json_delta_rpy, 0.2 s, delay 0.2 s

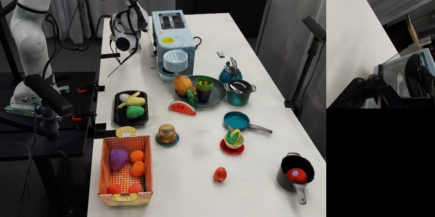R 441 453 158, 22 94 -25, 52 10 85, 56. Camera 458 -1207 962, 5 77 -64, 100 -7 0

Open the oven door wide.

{"arm": {"position": {"x": -4.3, "y": -1.1, "z": -1.0}, "rotation": {"roll": 0.2, "pitch": -0.5, "yaw": -0.3}}}
